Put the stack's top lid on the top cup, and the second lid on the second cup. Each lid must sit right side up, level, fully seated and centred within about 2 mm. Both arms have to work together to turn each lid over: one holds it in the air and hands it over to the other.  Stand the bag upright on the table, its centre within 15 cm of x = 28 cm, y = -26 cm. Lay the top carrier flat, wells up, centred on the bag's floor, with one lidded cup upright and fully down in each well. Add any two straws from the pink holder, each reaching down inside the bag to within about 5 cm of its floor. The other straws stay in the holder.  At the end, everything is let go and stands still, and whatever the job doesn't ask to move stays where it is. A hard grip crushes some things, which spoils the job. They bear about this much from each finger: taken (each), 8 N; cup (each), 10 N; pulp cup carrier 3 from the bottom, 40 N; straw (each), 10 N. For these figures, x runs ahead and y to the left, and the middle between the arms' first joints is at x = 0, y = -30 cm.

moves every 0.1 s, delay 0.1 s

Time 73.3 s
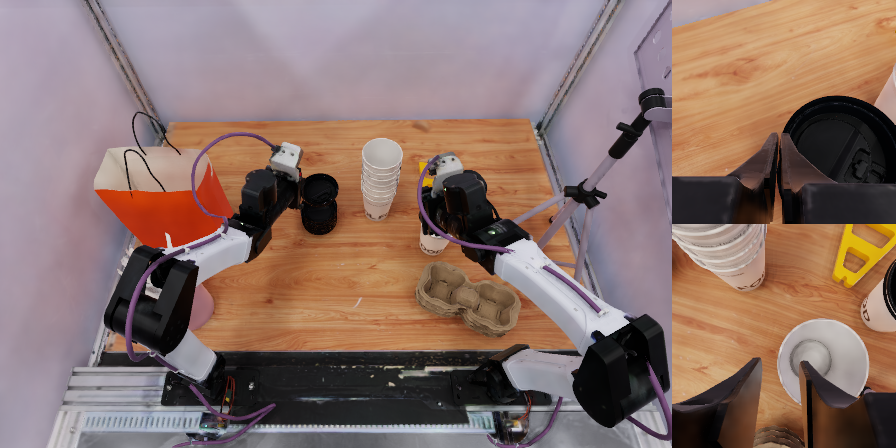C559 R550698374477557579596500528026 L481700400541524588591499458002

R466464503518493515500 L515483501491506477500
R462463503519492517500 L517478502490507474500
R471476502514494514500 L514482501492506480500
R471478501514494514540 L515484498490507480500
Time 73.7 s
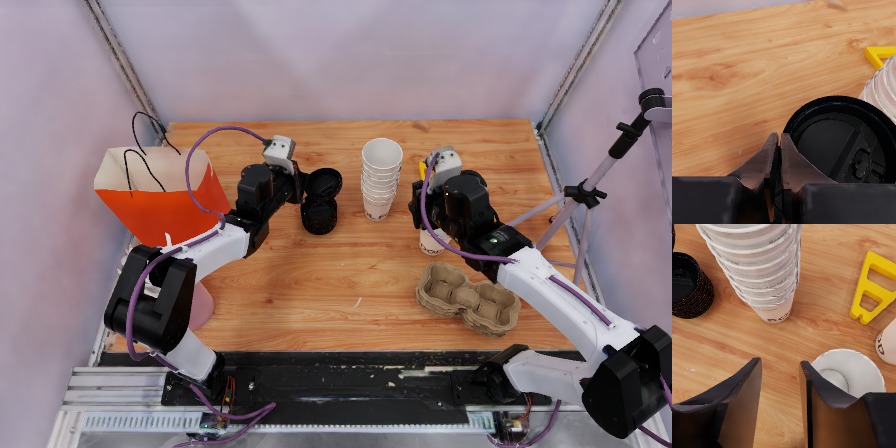C559 R541686375465539585593506536026 L484695401548520586587477457002

R469476501515493515540 L515485496488508480500
R474481500512494512540 L512487497490506483500
R472475500514493514522 L511485497489507482500
R470470501516493516517 L512484495487508480500
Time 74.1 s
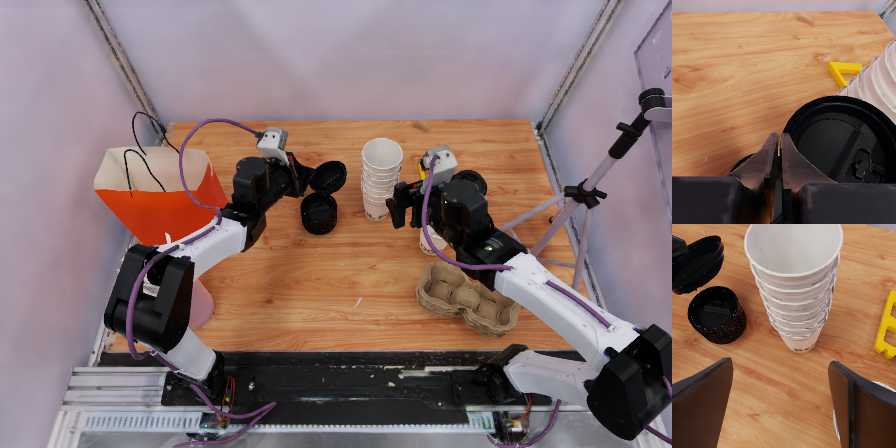C559 R535681375458527587591510541074 L487692400554518582581463455002

R475478499513494513507 L510486496489507484500
R471475499514493514500 L510483496488507483500
R469473500516492515500 L511482494486509482500
R463471500518491517500 L511479492483510479500
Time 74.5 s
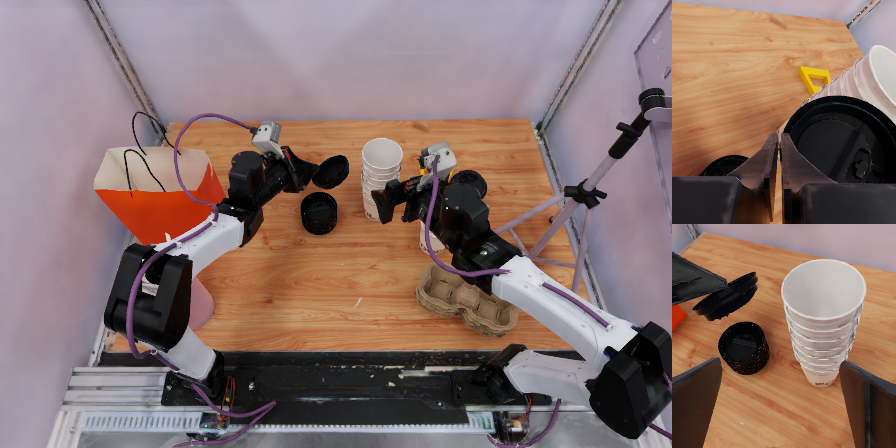C559 R527670375451507587587514548085 L489687400561516578570445456002

R460470499519490517500 L510476492482510477500
R461467499519490518500 L510477490481511477500
R462463498520490519500 L510477488480512477500
R464462497520490519500 L508476488479513478500
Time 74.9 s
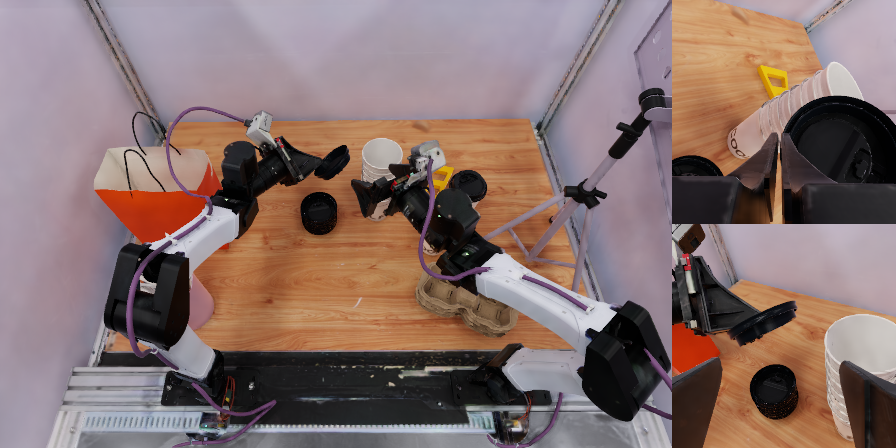C559 R516662376445486582580517557085 L491680399569512571554425460002

R465461496521490519500 L506475487478513479500
R472463494518491516500 L505474486478513480500
R479463494516492514500 L504474485477513480500
R488469492512494511500 L502475484476514481500
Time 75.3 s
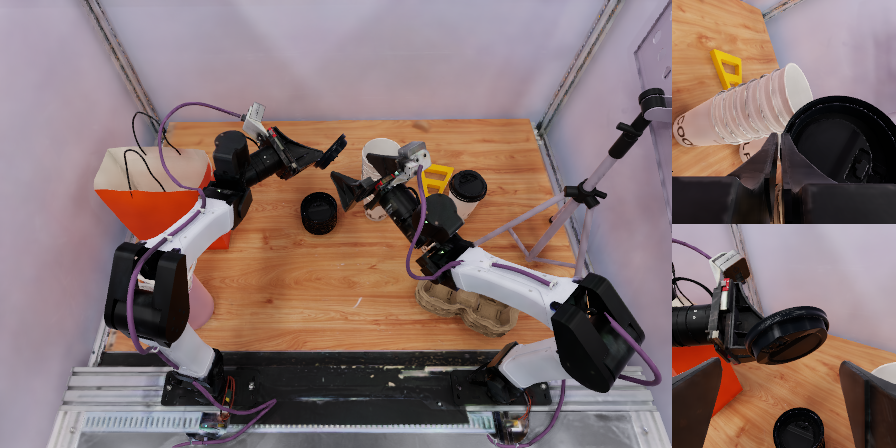C559 R507656377442469575574518564085 L492672397577508563534411470002

R493477493508496508500 L501475484475514482500
R494489493505496505500 L502478483477513484500
R494495495502497503500 L503481481479512486500
R494497495502497503500 L504485482482511489500
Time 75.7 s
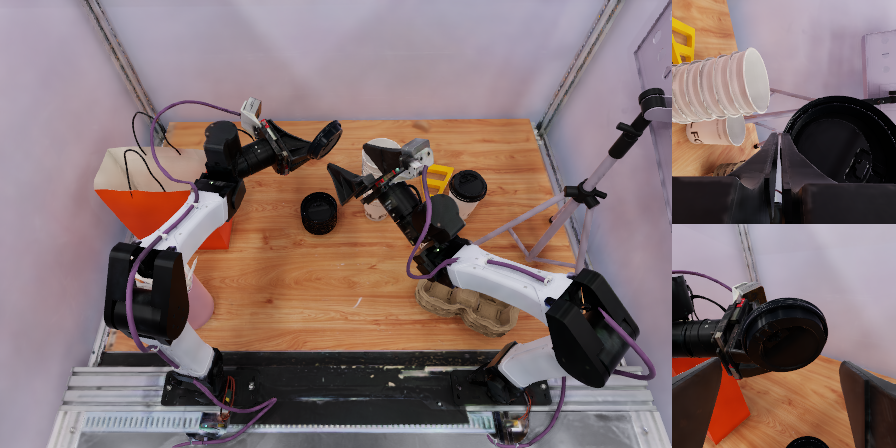C559 R507651376443461573573517566085 L492665394584506554516403485002

R494499496501497502500 L503487485486509492500
R495500497501497502500 L503489487490506495500
R497501498 L504492489494504497500
R498501499 L505493488496503498500
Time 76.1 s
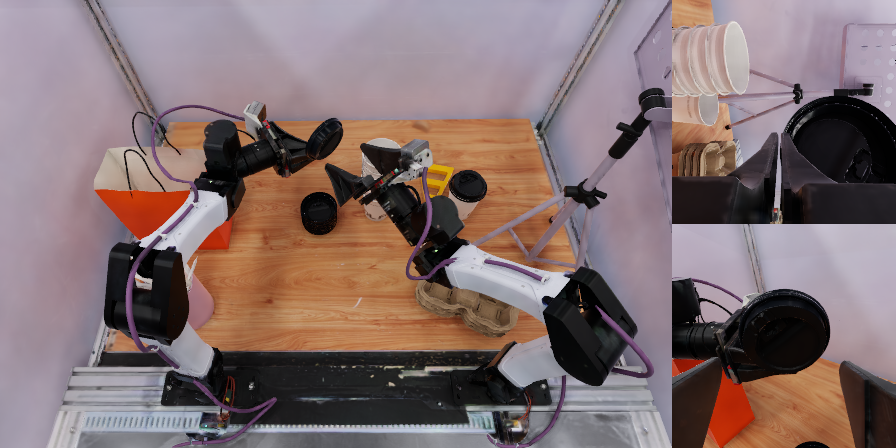C559 R505650376442459571571518568085 L493664391587506549510401494002

L507493487497503498500
R500502500 L506494486498502499500
R500503500 L506494486
R500503500 L505494487
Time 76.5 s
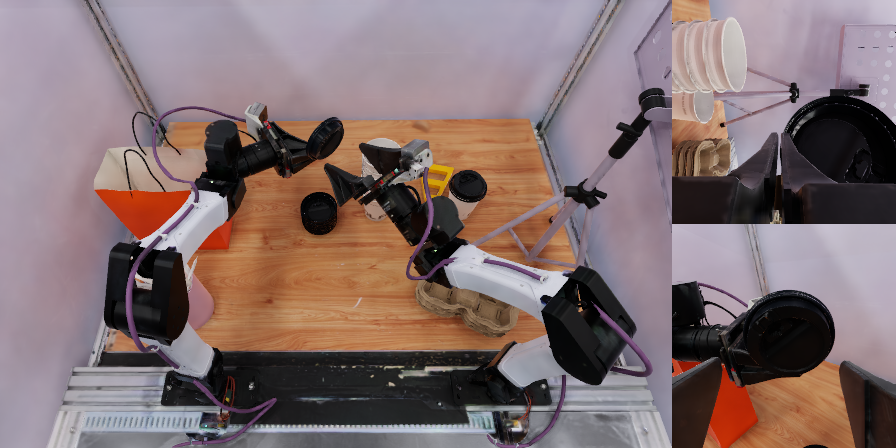C559 R505650375442458570570518569085 L494663390587505548509400496002

R500503500 L502496490
R500503500 L501499491
R500503500 L501499492
R500503500 L501499492
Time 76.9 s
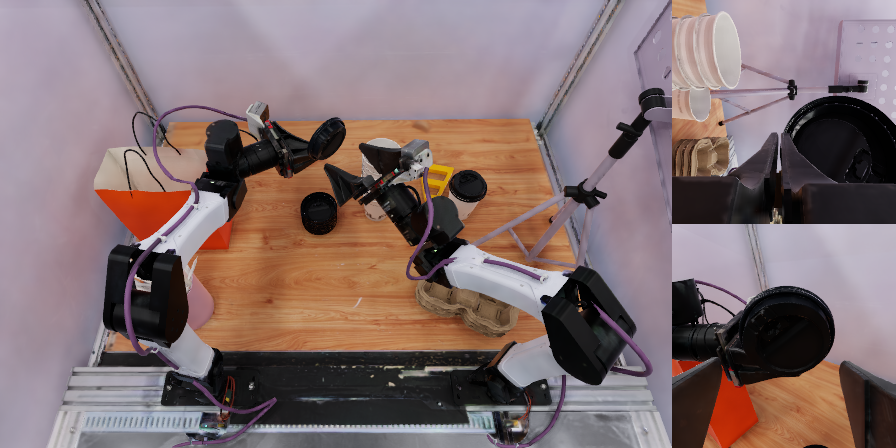C559 R505650375442458570570518569085 L495662389588505548508400495002

R500503501 L501499493
R501503501 L501500495
R501503501 L501503498
R501503501 L500504500
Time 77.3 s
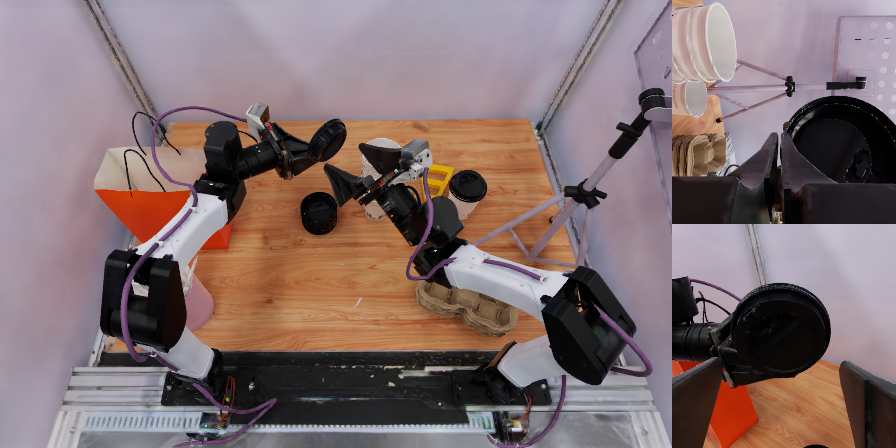C559 R505650375442458570570518569085 L495661387588505547508400495002

R500503501 L500503500
R500503501
R500503501
R500503501
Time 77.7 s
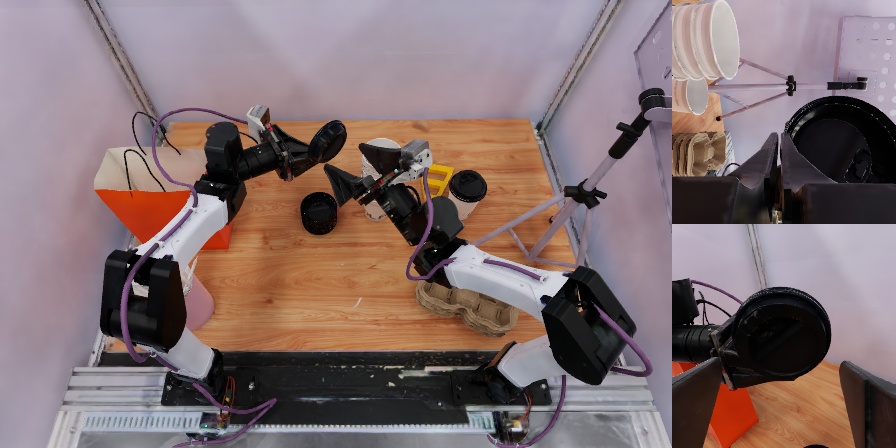C559 R505650375442458570570518569085 L495662387588506547508400497002

R500503500
R496502505
R492502508
R491501510
R491494509
R493484507503500502500
R493481507503500503500
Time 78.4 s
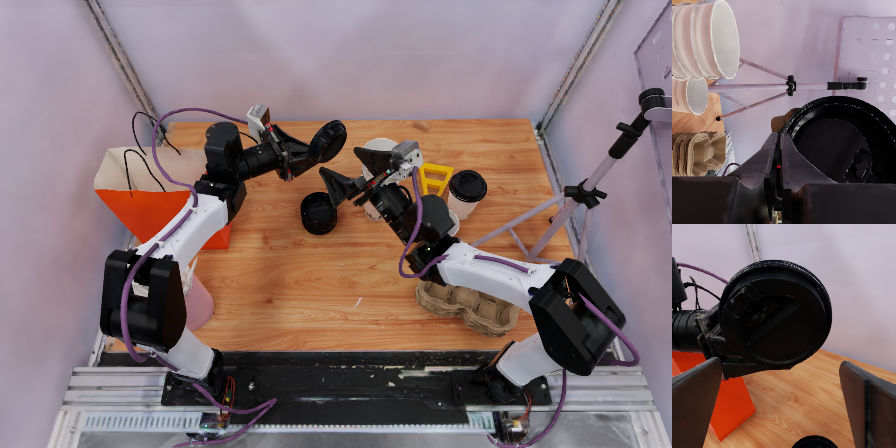C559 R502655378441462571571518568085 L495662387588506547508400497002

R493483506503500503500
R493485507502500502500
R493485507502500502500
R495484505503500502500
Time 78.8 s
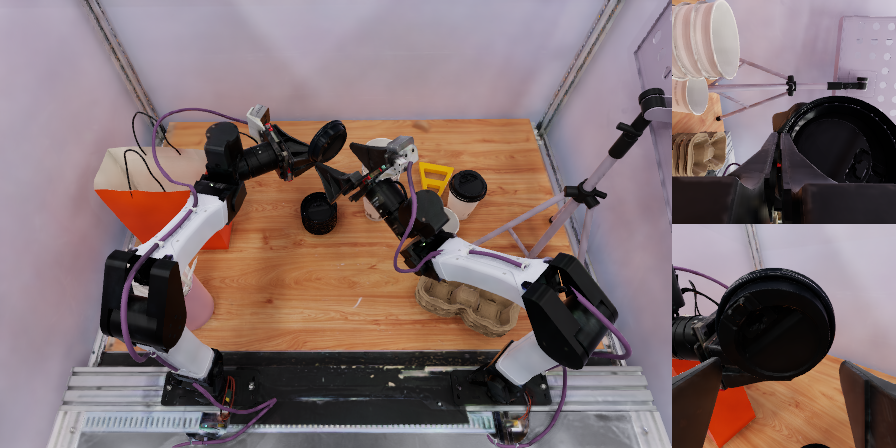C559 R500654380441462571571518568085 L495662387588506547508400497002

R497485503503500502500
R499487501
R499486501502500502500
R499486500502500502500
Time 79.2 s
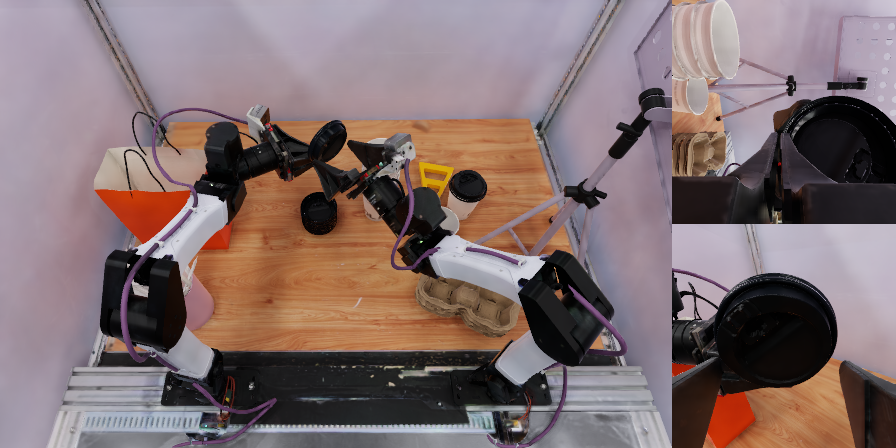C559 R500653381441462571571518569085 L495662387588506547508400497002

R499486500502500502500
R499488500
R500493500
R500498500
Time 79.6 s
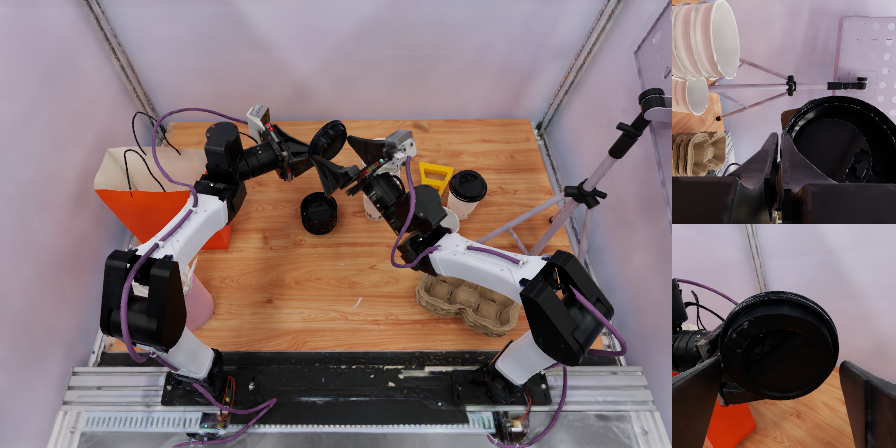C559 R500650381442459570570518569085 L495662387588506547508400497002

hold
hold
R500500500500500500490
R500499500500500500490
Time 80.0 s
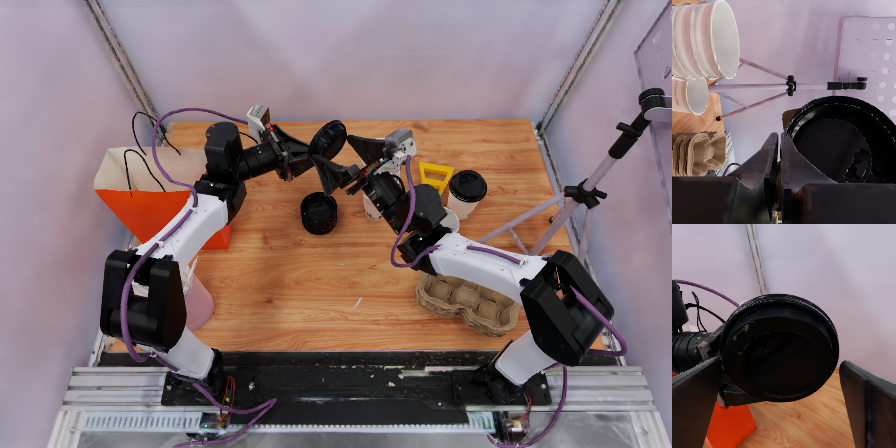C559 R499650381442459570570518569083 L495662387588506547508400497002

R500499500500500500492
hold
hold
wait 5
L500500500500500500518
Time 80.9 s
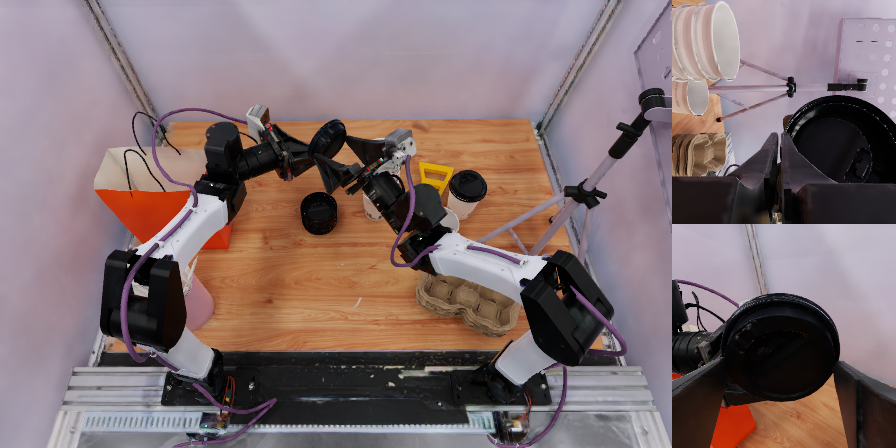C559 R499650381442460570570518569077 L495662387588506548508400497002

L500500500500500500518
L500500500500500500513
hold
hold
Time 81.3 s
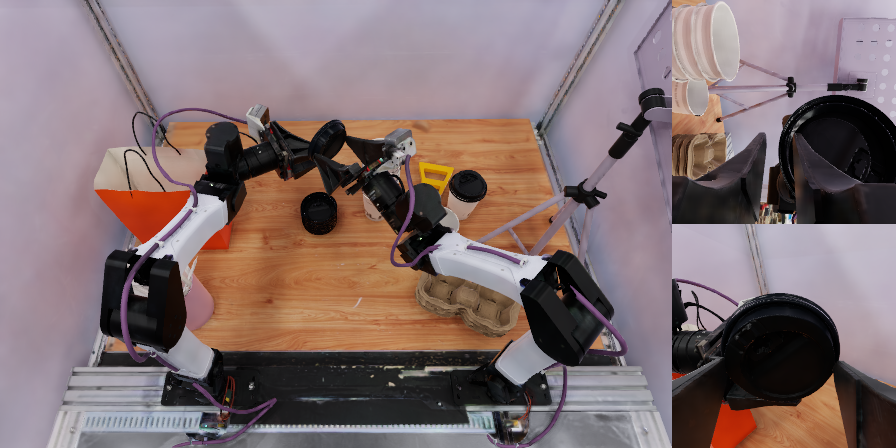C559 R499650381441460570570518569077 L495662387588506548508400497019

hold
L496500504
L492500509
L487499514
L486499517
L484496518
L486493515
L489493511
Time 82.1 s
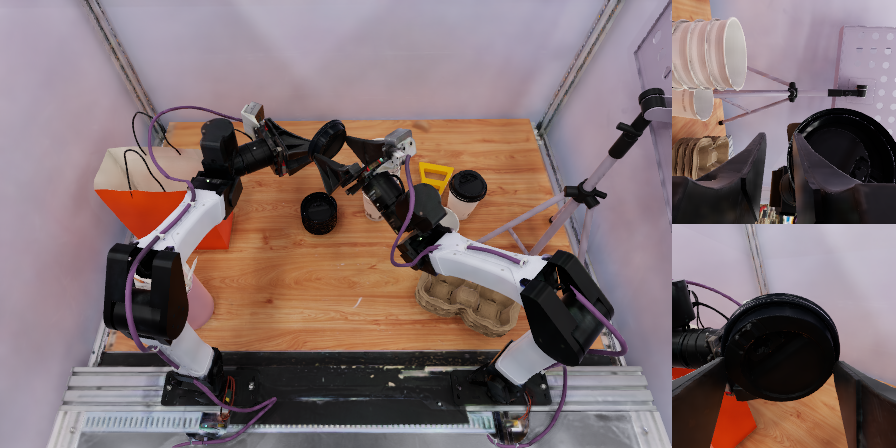C559 R499650381441460570570518569077 L491663392587506548508400498019

L492494508
L492496508
L492497508
L491496510
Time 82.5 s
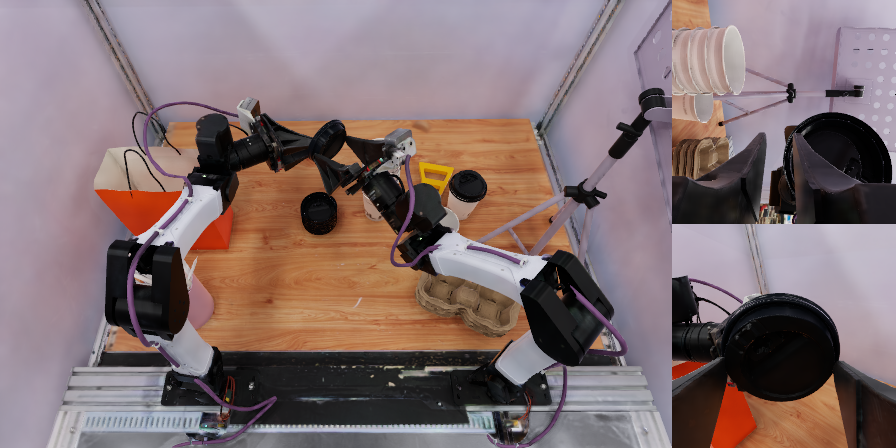C559 R499650381441460570570518569077 L490662393588505548508400497019

L491497510
L493497508
L495498505
L496499503
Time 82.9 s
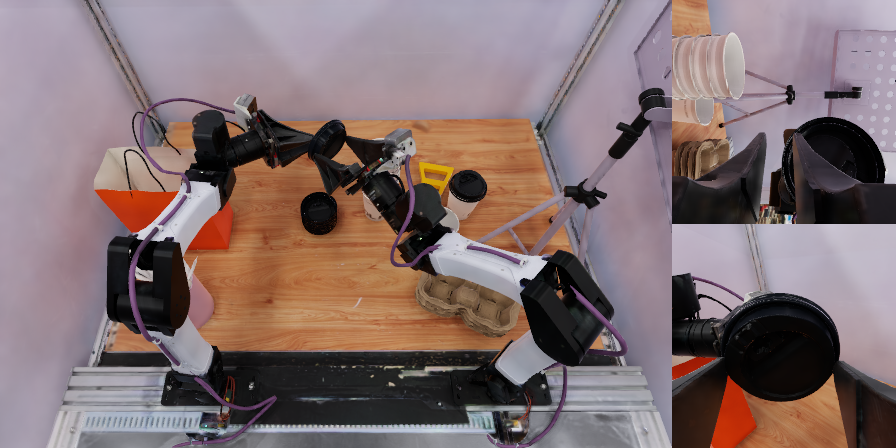C559 R499650381441460570570518569077 L488662395588505548507400496019

L496498503
L496498503
L496498504
L497499503
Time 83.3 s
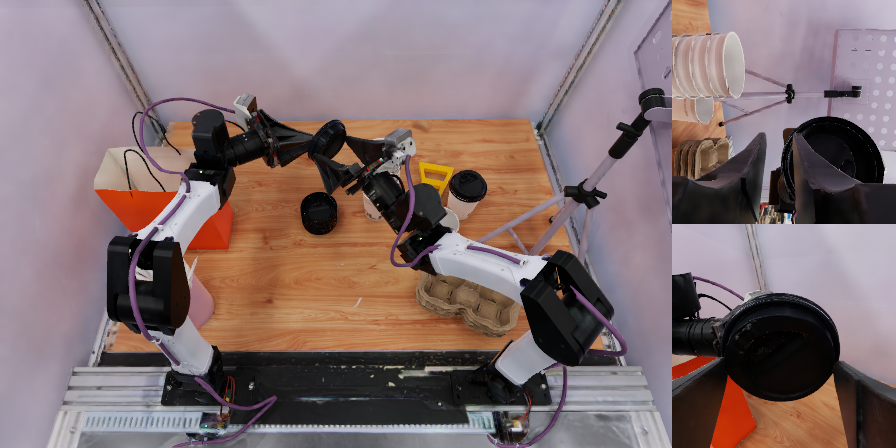C559 R499650381441460570570518569077 L488661396588505547507400496019

L498501502
L500502500
hold
hold
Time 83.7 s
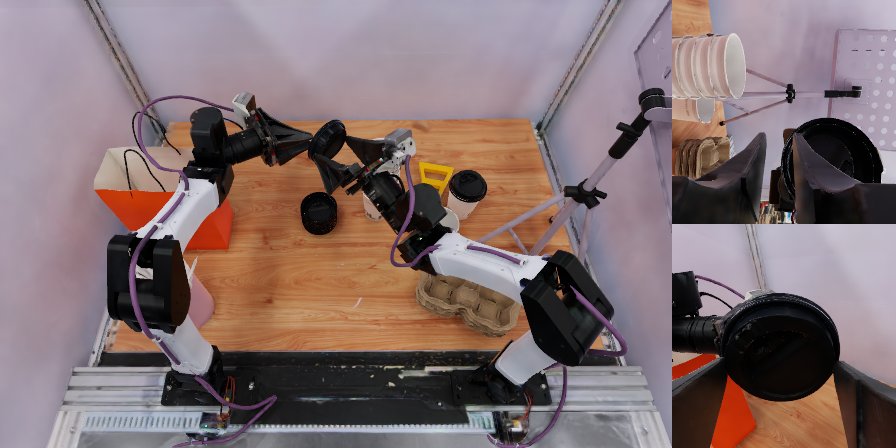C559 R499650381441460570570518569077 L487662396588506547508400497019

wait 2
R503502499498501499500 L498499503502498501500
R507504499496501497500 L496498505504496503500
R515511498491501493500 L490498510507492507500
R523519497485502489500 L485497514510487511500
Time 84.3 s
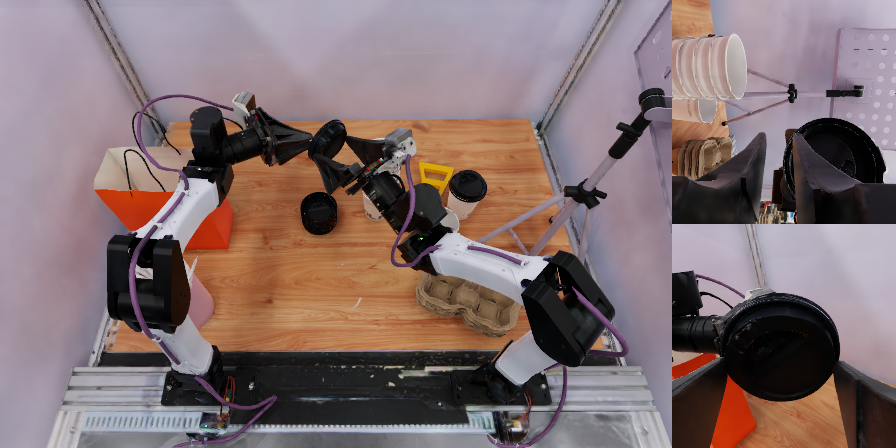C559 R500650381441461571570518569077 L487662396588506547509401495019

R529529497479503485500 L480496517513484515500
R532542499475503482500 L476495517514481518500
R531554501471503479500 L473492514515481520500
R530560501469502478500 L470490511516481521500
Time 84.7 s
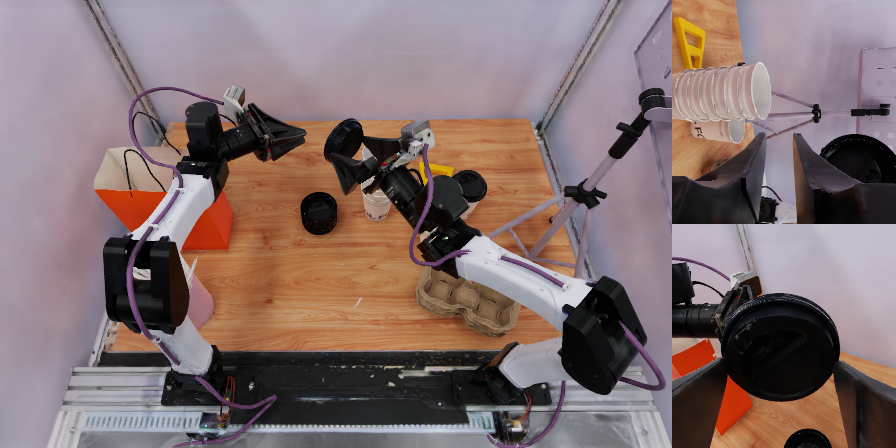C559 R509649378441476577575520564077 L481663402579513560526404488019

R529559499468502478500 L468491509515482523526
R531552496470502479500 L467494508514482524526
R533548493471502480500 L465496506512483525518
R534547492471502480500 L464497503511483526500
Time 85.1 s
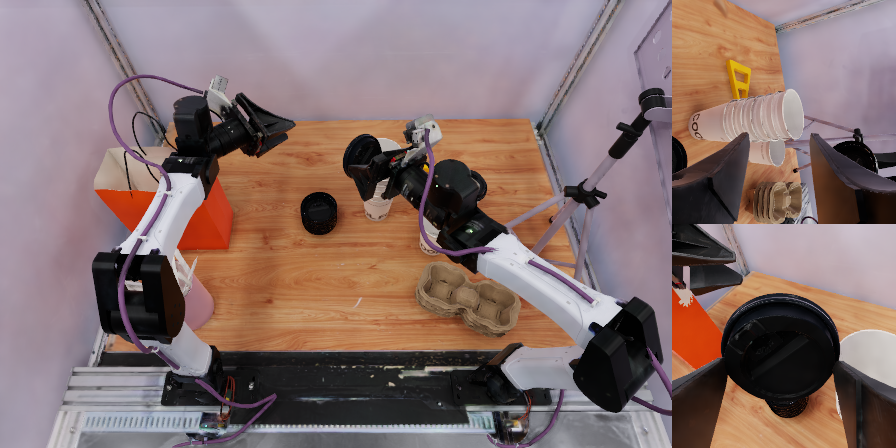C559 R517659379441503581580520557077 L475662404568520570544412481044

R535547491471502480500 L462496500510484527500
R536547489471502480500 L460495498510485527500
R536548488471501480500 L459495495509486528500
R536551488470501479500 L458496494507486529500
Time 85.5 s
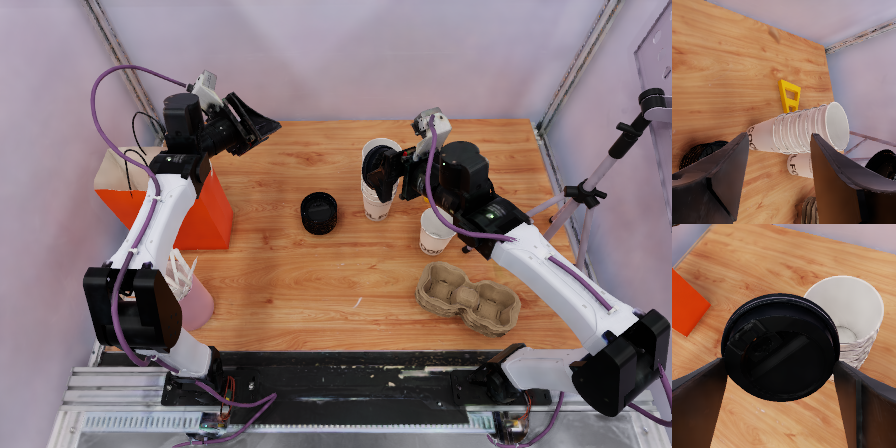C559 R528666378447531579585520549077 L464663405552529581569430482045

R536552488469501479500 L458496491506487529500
R536553487469501479500 L457496488505488530500
R538551485469501479500 L455496485503488530500
R539549484470501480500 L455495482503489530500
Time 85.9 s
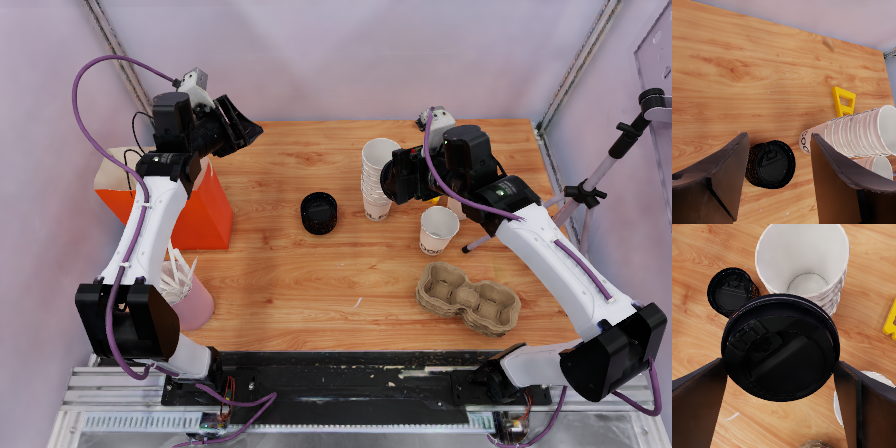C559 R536673378456554572589516543077 L455663403537537585584448485045

R539546483470501480500 L455494480501490531500
R539545482470501480500 L455495477500490531500
R539543481470501480500 L455494476499491530500
R540541480471501481500 L457494474498492529500
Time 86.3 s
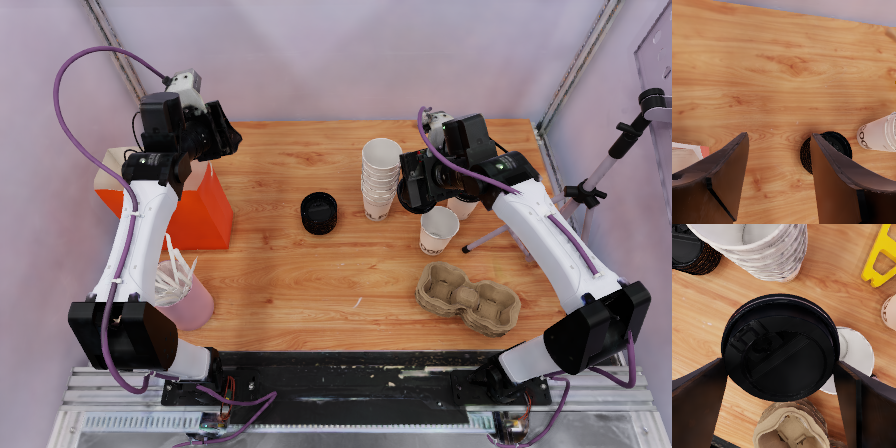C559 R546683377469577556592510537077 L443662398518545587597477492045

R533533481477501485500 L467494479499493522500
R531530483480501486500 L475494484500495516500
R527527485483501487500 L482495488500496511500
R526525489484501488500 L485495490500496508500
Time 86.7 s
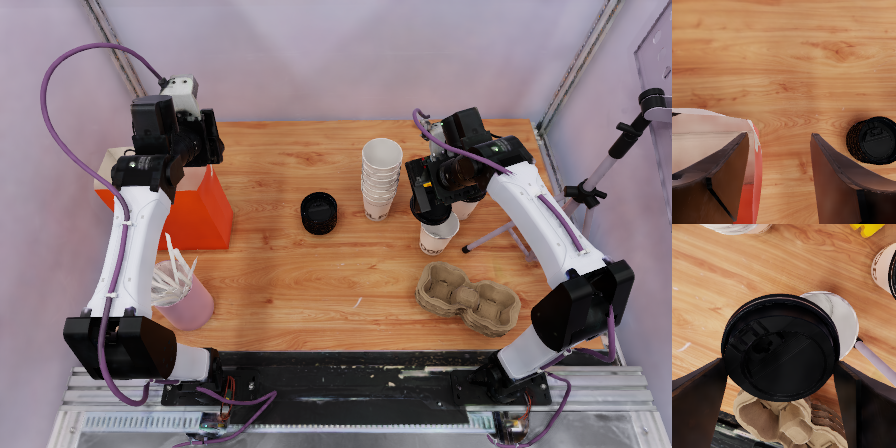C559 R552689374477587544593507535077 L437662394509550586600492494045

R525525490485502489500 L487493491501496507500
R521521490487501491500 L490491492502496505500
R517518491490501493500 L492490494503496504500
R514516494492501494500 L493489495503496503500
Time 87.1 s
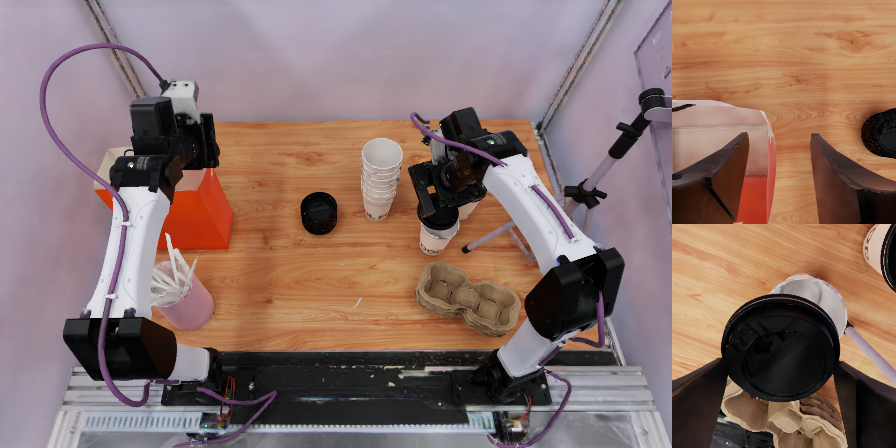C559 R556694374484592536594503534077 L434663392506552585600498495045

R513517496493501495500 L494489495503497502500
R512520497493501495500 L495489495503497501500
R512522497493501495500 L496490496503497501500
R511520497493501495500 L497493498503498500500
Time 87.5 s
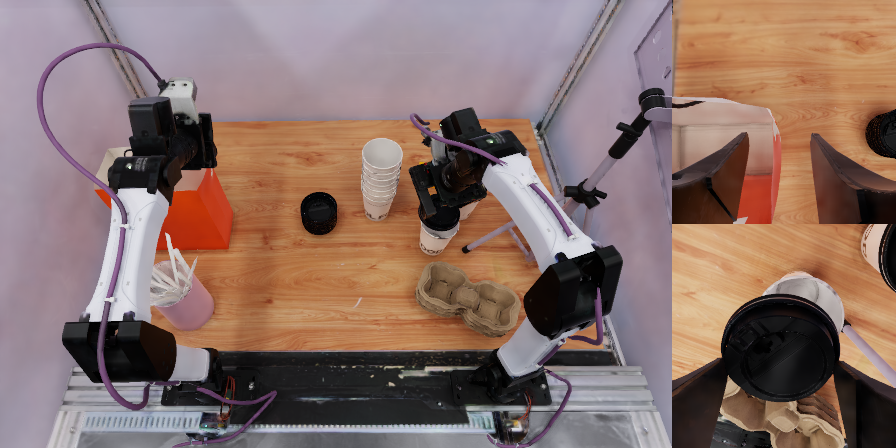C559 R556695374484592536594503534077 L433661391503551586600500496045

R511519496493501496500 L499497500
R511519495493501496500
R511517495494501496500 L500502502
R510517495494500496500 L501502502
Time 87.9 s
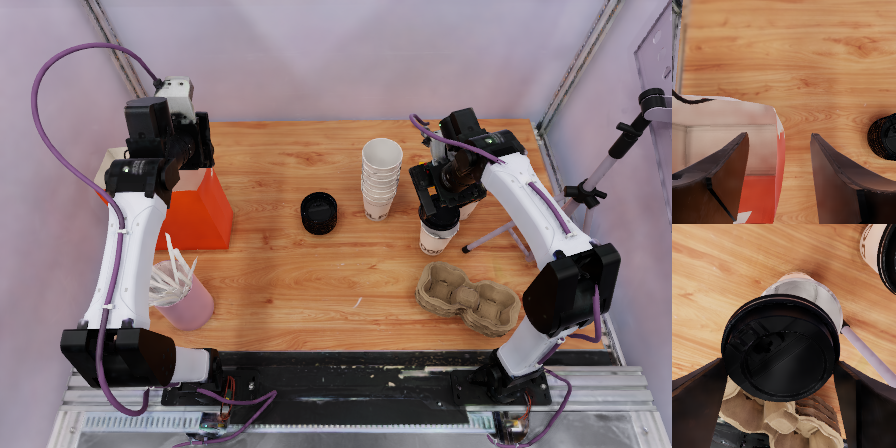C559 R557696375485592535594503534077 L433660390502550587600501497045

R510517494494500496500 L501502502
R509516494494500496500 L501502502
R506511495495501497500 L501503502
R503505497497500498500 L501503501
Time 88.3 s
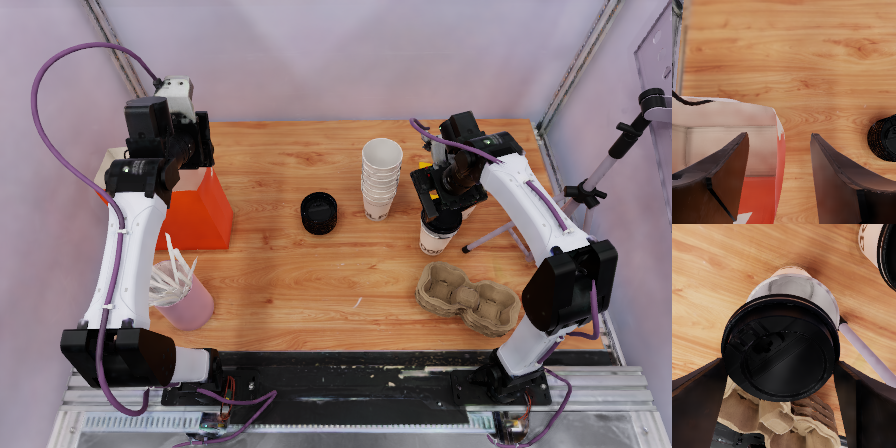C559 R559700374487594532594501534077 L433660391502549587600501497045

R501501497 L501504501
R501499496 L500505500
R501499496 L500505500
R500499497 L500505500
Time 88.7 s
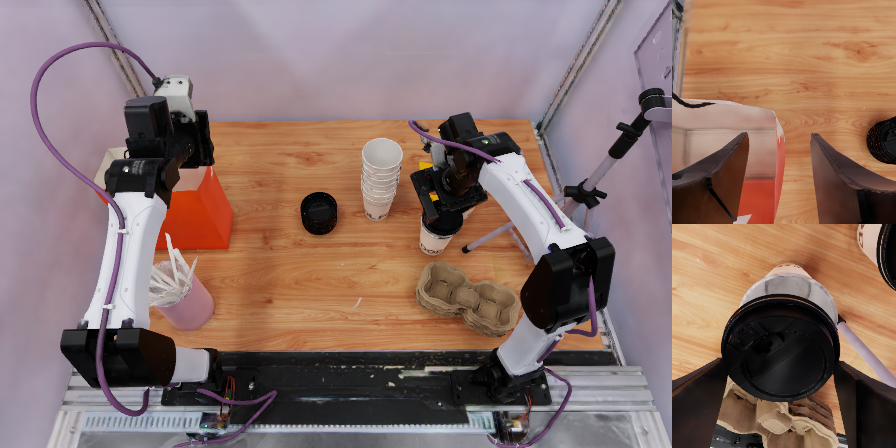C559 R559700374488594531594501534077 L433659391502548588600500498045

R500499498 L500505500
L499504500
L500503500
R499498501
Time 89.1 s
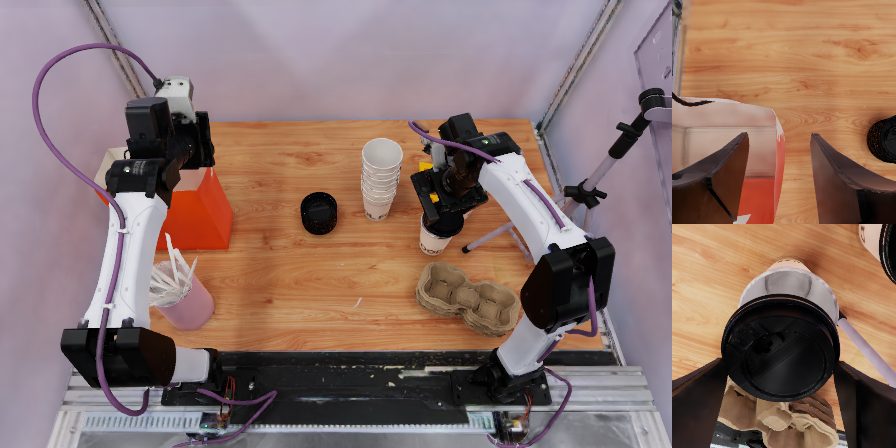C559 R559700373489595530594501534077 L433660391502549587600500498045

R499498501
R499498501
R499498501
R499498501
R499498501
R500502506
R500506510
R500512512501501500500
R500516514
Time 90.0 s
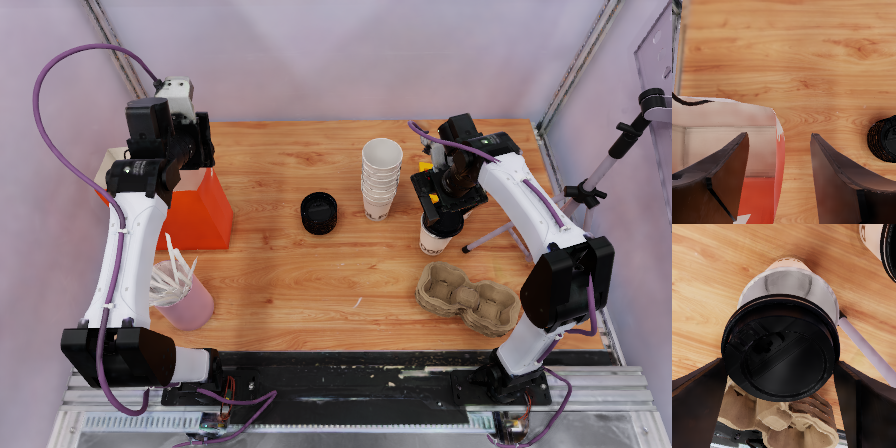C559 R559701373489595529594501534077 L433660391502549587600500498045

R500515513 L499507499
R501515510 L499514498
R501516507 L498522497499501500500
R501514506 L497520495
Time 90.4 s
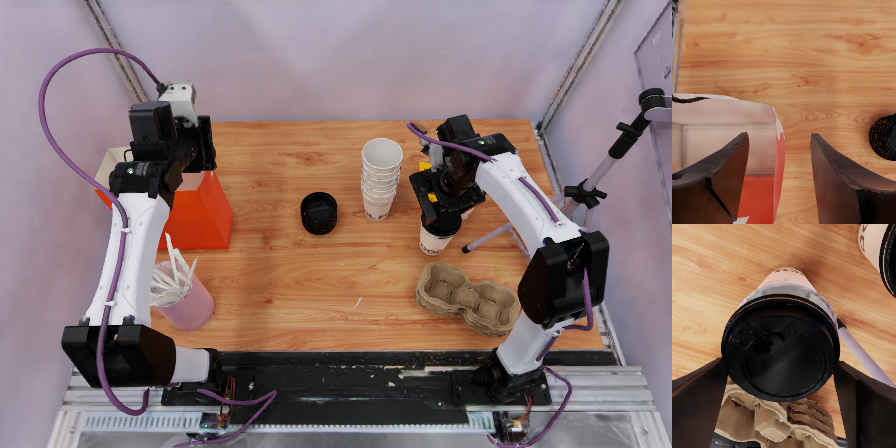C559 R559704375489595530594501533077 L433667391502553585600500498045

R501513505 L497511495504501501500
R501511505 L499500497506502501500
R501512504 L501496499507503501500
R501512504 L501496500506503500500
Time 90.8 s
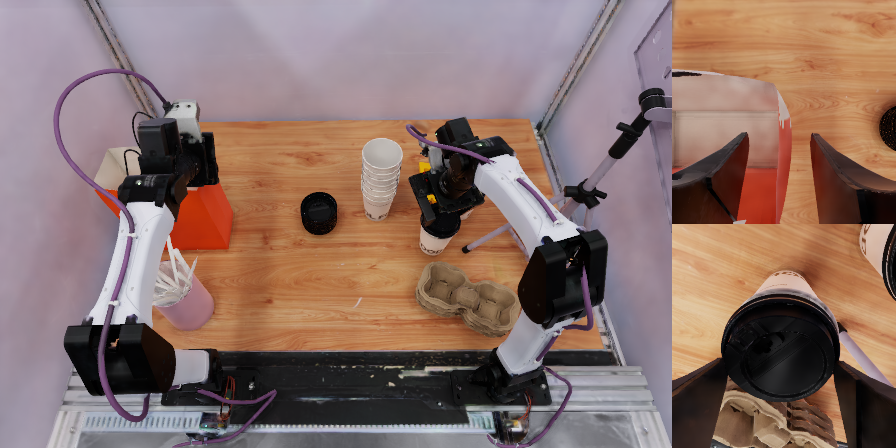C559 R559705376489595530594501533077 L432673390501553585600500499045

R501513504 L501499499505503500500
R501513503 L502499499504503501500
R501511504 L502496499504503501500
R501512504 L503496499505503501500
